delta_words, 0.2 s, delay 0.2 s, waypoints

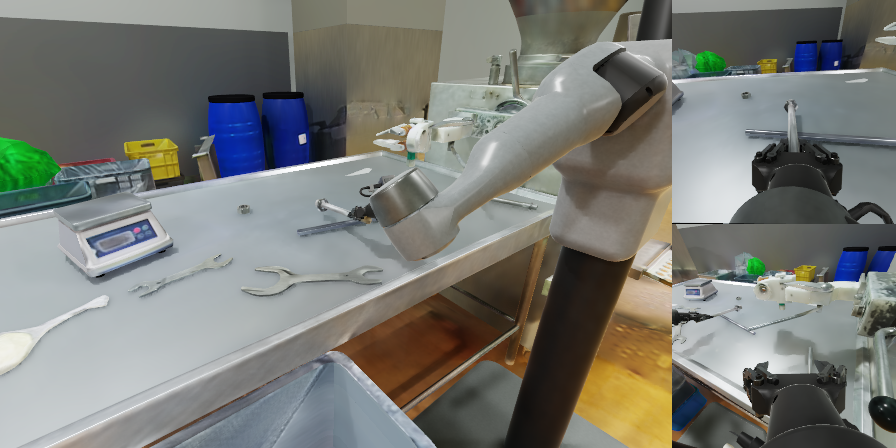R 733 236 1181, -72 58 37, 46 1 89, 89. L 47 421 1001, -45 44 78, 87 1 49, 20. Camera 506, 0 41 91, 100 1 0

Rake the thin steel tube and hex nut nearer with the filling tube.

L left 61 up 1 away 28 ccw 1 close 20
